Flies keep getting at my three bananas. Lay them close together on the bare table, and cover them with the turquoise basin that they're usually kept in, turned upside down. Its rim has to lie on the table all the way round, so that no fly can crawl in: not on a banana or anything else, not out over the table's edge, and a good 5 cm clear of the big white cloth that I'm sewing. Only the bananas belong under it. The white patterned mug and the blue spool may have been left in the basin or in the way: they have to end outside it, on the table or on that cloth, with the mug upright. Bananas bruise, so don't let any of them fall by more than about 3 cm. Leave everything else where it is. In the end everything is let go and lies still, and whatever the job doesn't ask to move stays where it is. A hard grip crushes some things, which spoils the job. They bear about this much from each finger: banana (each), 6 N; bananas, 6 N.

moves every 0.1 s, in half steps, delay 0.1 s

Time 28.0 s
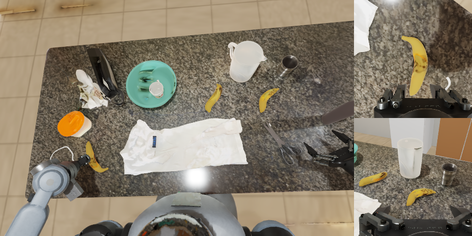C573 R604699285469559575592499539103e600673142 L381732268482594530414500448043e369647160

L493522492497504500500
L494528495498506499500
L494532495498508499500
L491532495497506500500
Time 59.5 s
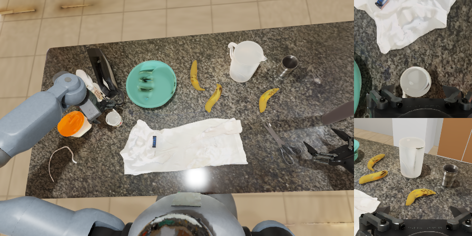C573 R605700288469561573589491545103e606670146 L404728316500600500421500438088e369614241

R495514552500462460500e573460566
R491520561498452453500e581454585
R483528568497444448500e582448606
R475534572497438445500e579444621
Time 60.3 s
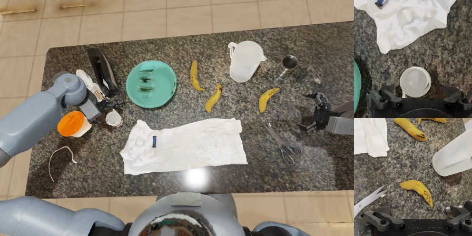C573 R594714316479588542489455589103e632651196 L404728316500600500421500438088e369614241

R466544567493430444500e509466653
R467540566492434448500e493474644
R471534561494442452500e484478632
R473526558494450458500e477484611
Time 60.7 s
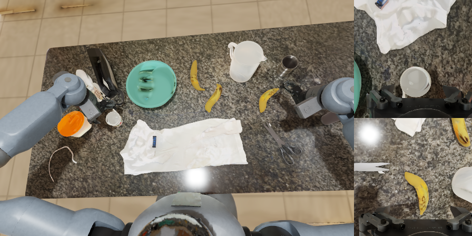C573 R588722329497595532436474572103e632645223 L404728316500600500421500438088e369614241

R476520545494458465500e475490592
R480514535497470475500e480494565
R489506521498484486500e488496536
R497504508499494494500e495498514
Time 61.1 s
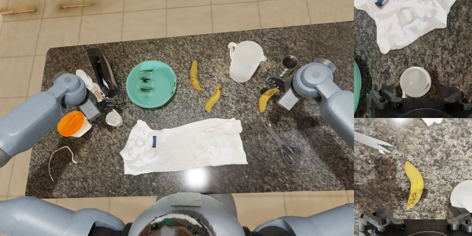C573 R584725335506595530421486559103e629643236 L404728316500600500421500438088e369614241

R502502501
hold
hold
hold
R498530503500500500460
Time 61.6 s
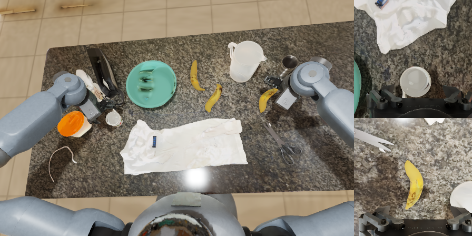C573 R584725335506595530420486559098e628644237 L404728316500600500421500438088e369614241

R495560504500502500460
R492576497498504499460
R494574501498504499470
R495572504498502499482
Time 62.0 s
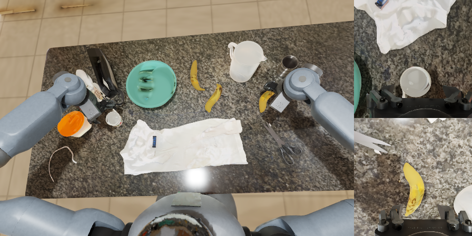C573 R583739336507595530422486561049e627646240 L404728316500600500421500438088e369614241

R499566504498502499492
R499542502
R501534506
R501532511
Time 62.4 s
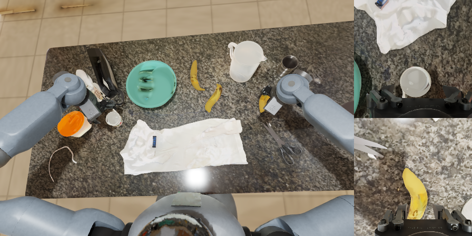C573 R583747337507595530422487561045e626648243 L404728316500600500421500438088e369614241

R504534508
R505528506
R504522505
R502518504
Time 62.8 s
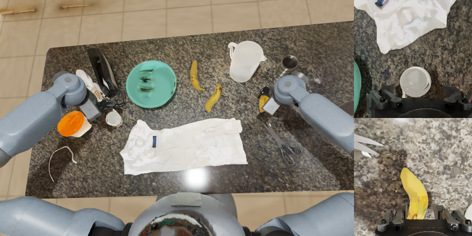C573 R583753339507595530422487561045e625649245 L404728316500600500421500438088e369614241

R500514503
R500514503
R500512503
R502512501e497492508
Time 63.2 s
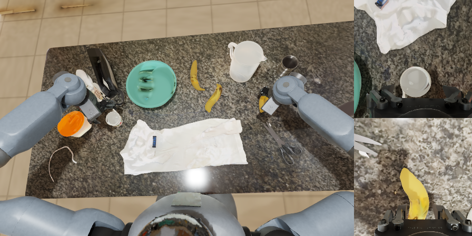C573 R583755339507595530422487561045e624650246 L404728316500600500421500438088e369614241

R503512502e497490508
R502508504
R500502503
hold
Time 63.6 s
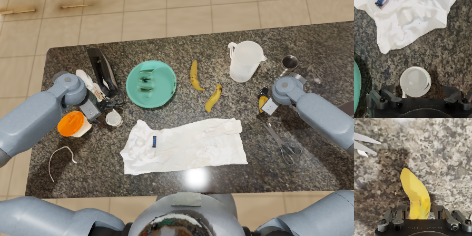C573 R583756339508595530422487561045e624649247 L404728316500600500421500438088e369614241

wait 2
R499502502499502502495
R499500502499500502495
R500500500500500500495
R500500500500500500495
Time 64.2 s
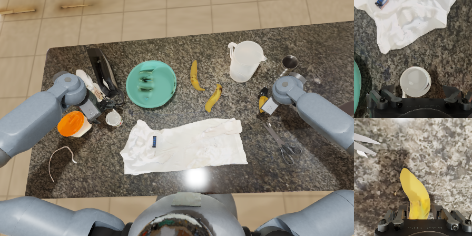C573 R583757339507595529422487562040e623649248 L404728316500600500421500438088e369614241

R500500500500500500495
R500500500500500500495
R500500500500500500495
R500500500500500500495
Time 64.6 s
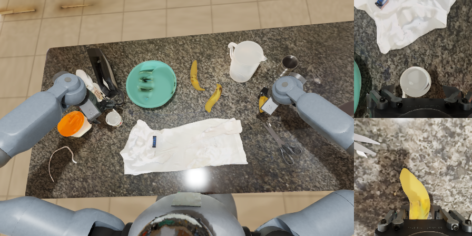C573 R583757339507595529422487562035e623649248 L404728316500600500421500438088e369614241

hold
hold
R500500500500500500508
R500494500
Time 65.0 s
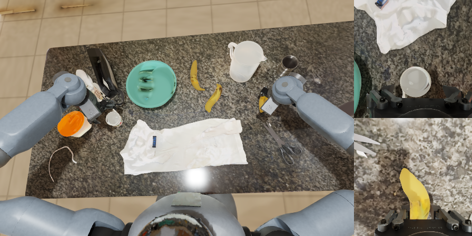C573 R583757339507595529422487562034e624649247 L404728316500600500421500438088e369614241

R500490500
R500478500
R496468499
R486442489
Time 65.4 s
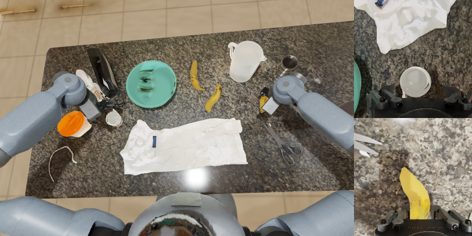C573 R584754339508595529422487562034e624648246 L404728316500600500421500438088e369614241

R477422477
R480444490
R488480499
R497500498
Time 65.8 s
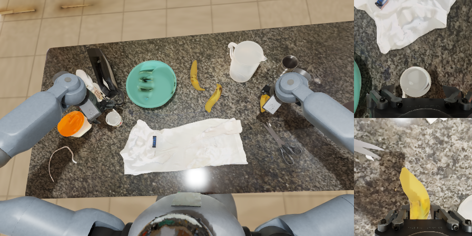C573 R581744336507595530422487561034e625645244 L404728316500600500421500438088e369614241

hold
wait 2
R445488506502492501500e490500520
R327466506505476506500e464500566
R229446491506460512500e440498601
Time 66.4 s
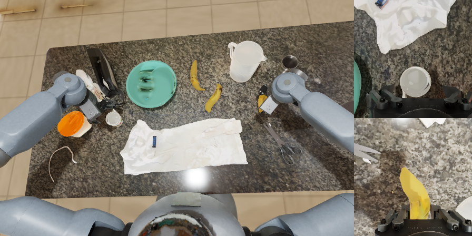C573 R559740337502595532417484553034e622645250 L404728316500600500421500438088e369614241

R267452472504464511500e444500586
R397478479501482506500e475500536
R482498494
hold
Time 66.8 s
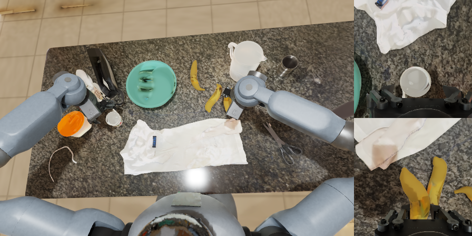C573 R538735333494595532412480543034e616645259 L404728316500600500421500438088e369614241

hold
hold
R495500509e494500508
R482502534503496500500e482502524
R461506564504490501500e462504546
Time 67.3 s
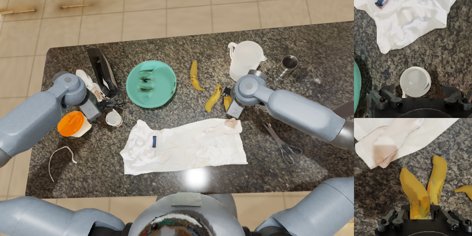C573 R536736336494594532411480542034e613646263 L404728316500600500421500438088e369614241

R442508589503486502500e442508562
R428510606503484502500e427512572
R413510613505484504500e411516576
R402512608505484504500e401518573
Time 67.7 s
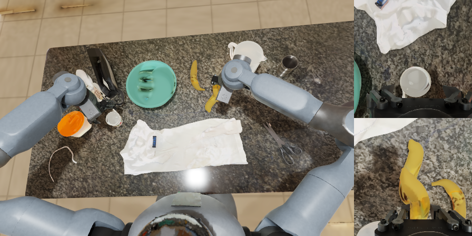C573 R518738357487593533407477527034e597648277 L404728316500600500421500438088e369614241

R393512600504482505500e396520566
R391510586502484507500e396520556
R401510570501486506500e403520544
R414508553501488506500e414518533
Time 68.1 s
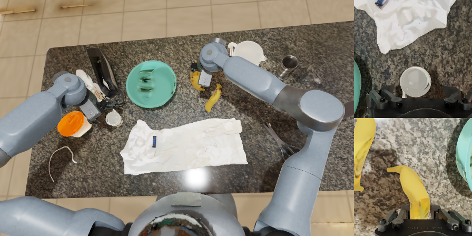C573 R498741371480593532405474516034e580651287 L404728316500600500421500438088e369614241

R434506537501492506500e436512521
R463502522e460508512
R487500510e484504505
R499498504
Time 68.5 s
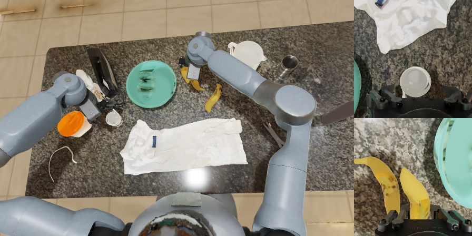C573 R488742375476592531405471512034e569654290 L404728316500600500421500438088e369614241

hold
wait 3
R493528502
R488558503500502500500
R491556498
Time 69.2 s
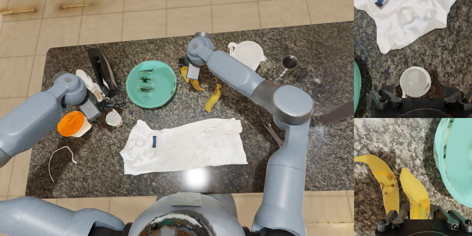C573 R487747376476592532405471512034e568655291 L404728316500600500421500438088e369614241

R498544499
R502540504e488504503
R501540498e488500503
R504524498
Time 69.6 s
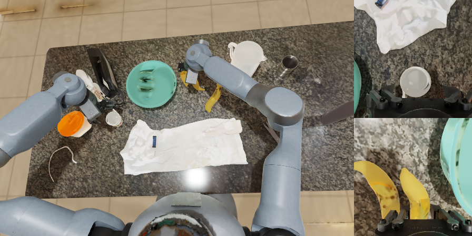C573 R487756376477592531405472513034e565658291 L404728316500600500421500438088e369614241

R500506503500502500514
R498504499500502500507
R498504499
R500504497
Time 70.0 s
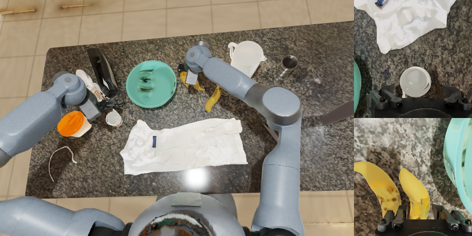C573 R487756376477592532405471514042e564658291 L404728316500600500421500438088e369614241

R501504498
R500504497
R500504497
R502488497
R504474495
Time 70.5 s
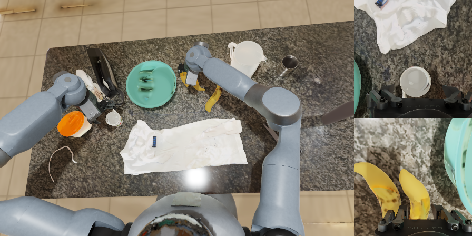C573 R487755375477592531405472514041e566657291 L404728316500600500421500438088e369614241

R505454496
R506444495
R511436489502500501512e529454495
R516432482502500501512e537452491
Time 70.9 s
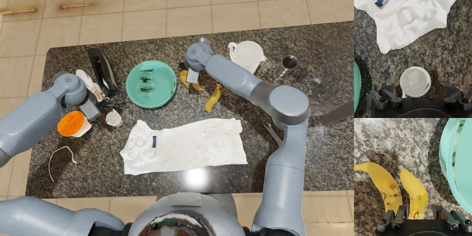C573 R489744373477592531405471514047e569652290 L404728316500600500421500438088e369614241

R513458490500498500509
R501486496
hold
hold
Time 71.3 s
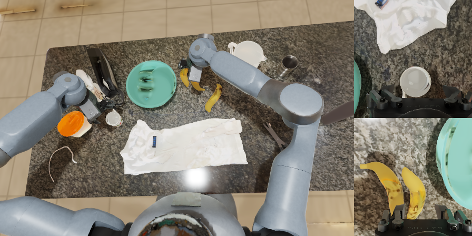C573 R490741372477592531405471514053e572648290 L404728316500600500421500438088e369614241

hold
R500492497501502498500e503490500
R507476488501508496500e504464498
R521456473500518493500e508430493
R544444456500526487500e513404487
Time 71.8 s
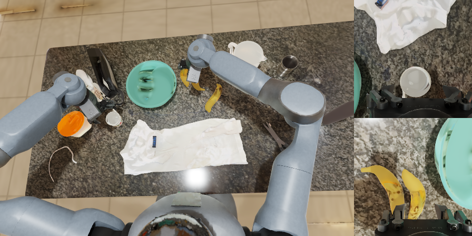C573 R492737369481593532406473521053e573641289 L404728316500600500421500438088e369614241

R570448432495532481500e513388477
R595456412491538475500e512384469
R614464401490542474500e513388460
R616470398488540476500e513402457
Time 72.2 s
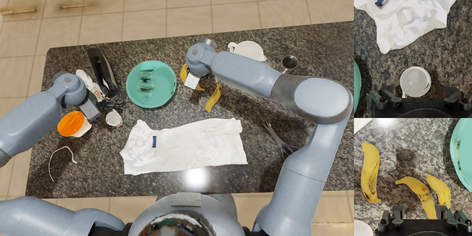C573 R513727350507596527415492552053e575619283 L404728316500600500421500438088e369614241

R599476410490534480500e509424462
R565484442493522487500e507454475
R527494475496508495500e503482490
R508498496
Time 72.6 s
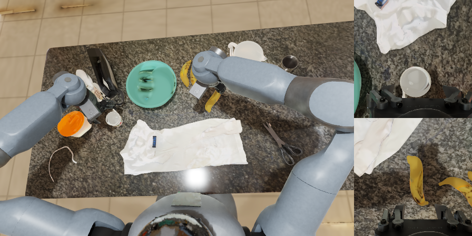C573 R524725340518596521423501563053e576609278 L404728316500600500421500438088e369614241

hold
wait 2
R498528499501500498495
R495558494500498500495
R494556488498498499495
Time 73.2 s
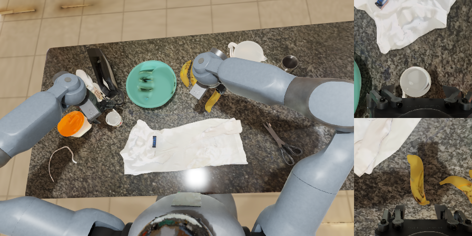C573 R524731339518596521423500563049e576611280 L404728316500600500421500438088e369614241

R495554491
R489562494500496500500
R497552490
R503550500
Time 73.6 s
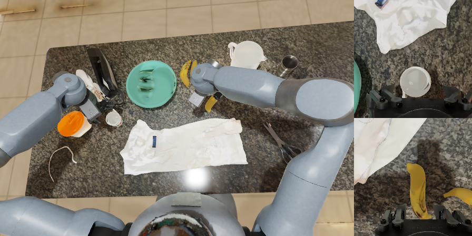C573 R523741338518596521422501562047e574617283 L404728316500600500421500438088e369614241

R503562510e499548517
R508554503e503544515
R502540504
R502536514
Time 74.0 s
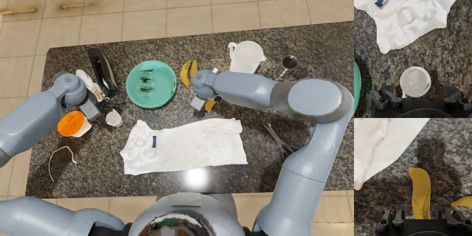C573 R523751339518596521422501562047e574624286 L404728316500600500421500438088e369614241

R504538508
R506532505
R501516506500500500495
R500506503500498500495e504510501
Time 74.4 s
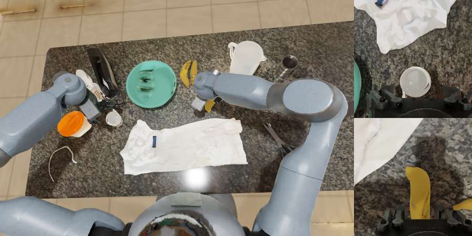C573 R524757340518596521422501563046e573627287 L404728316500600500421500438088e369614241

R499500502500498500495
R498500499500500500495
R498500499500500500495
R498500499500500500495
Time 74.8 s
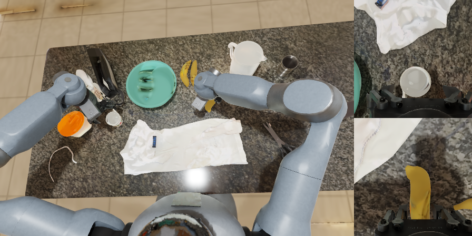C573 R524757341518596521422501562038e574628287 L404728316500600500421500438088e369614241

R498500499500500500495
R498500499500500500495
R500500500500500500495
hold
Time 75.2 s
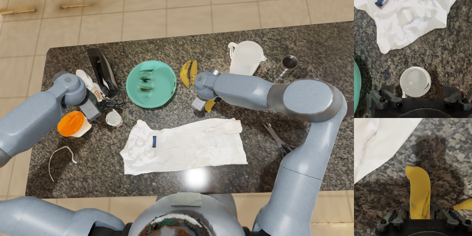C573 R524757341518596521422501562034e574628287 L404728316500600500421500438088e369614241

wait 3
R500494500
R500490500
R499478502
R499468502
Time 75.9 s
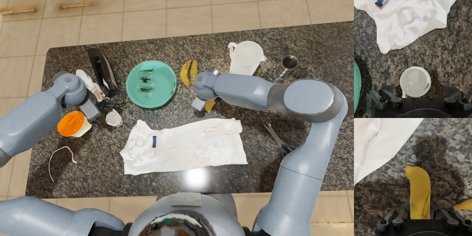C573 R524755340518596521422501562034e574627286 L404728316500600500421500438088e369614241

R495438506
R491414511
R492438514e511478489
R497478508e508498496
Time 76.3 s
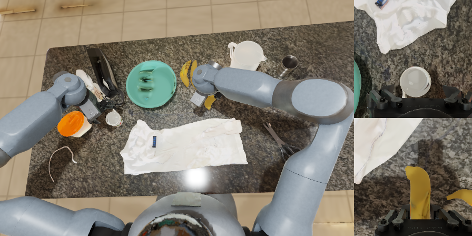C573 R523742342517596522421500562033e575622284 L404728316500600500421500438088e369614241

R504502498
hold
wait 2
R497500510500498500500e499502502
R484498531502490501500e494510505
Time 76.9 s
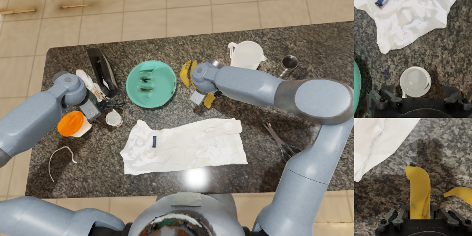C573 R523743342517596521421501562033e575623285 L404728316500600500421500438088e369614241

R466496557505480504500e489522511
R456494577505472506500e483532515
R456494590505470506500e481542518
R464496593505468504500e477548520
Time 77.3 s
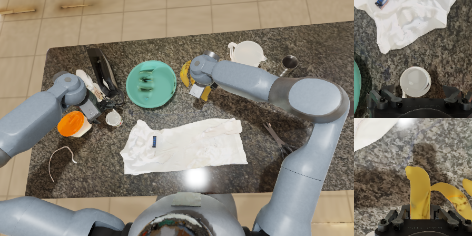C573 R515742358509596527409497542033e572630287 L404728316500600500421500438088e369614241

R472498589503468500500e474552518
R485502579501472498500e474552518
R497506566500478497500e476550515
R507508553497482498500e480544510
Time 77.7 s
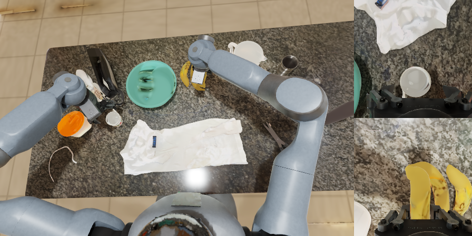C573 R513743372505596528402499521033e568638290 L404728316500600500421500438088e369614241

R508510536497486498500e482534507
R507506523498494499500e489520504
R501502508e493508502
R498498503
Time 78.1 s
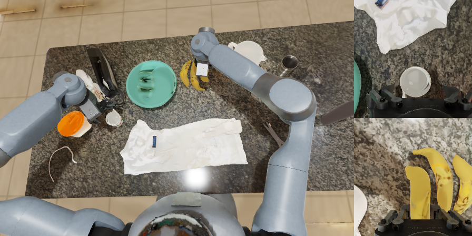C573 R514744376505596527401501517033e566643291 L404728316500600500421500438088e369614241

R496498502
R496498502
R496500499
R497500500
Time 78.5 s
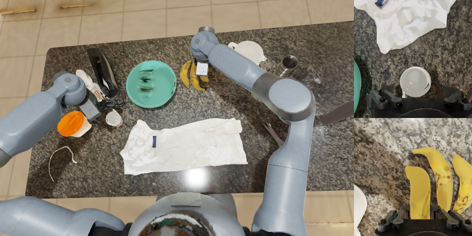C573 R514744376505596527401500517033e566644291 L404728316500600500421500438088e369614241

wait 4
R497524498
R495550496
R499562494
R504556498
R504534501
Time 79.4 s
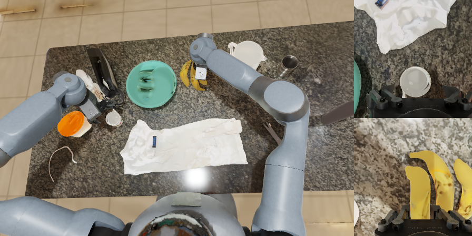C573 R513754375505596527401500517033e564647292 L404728316500600500421500438088e369614241

R504522498
R504510501501500498506
R504506501501500498506
R502502501500500500505
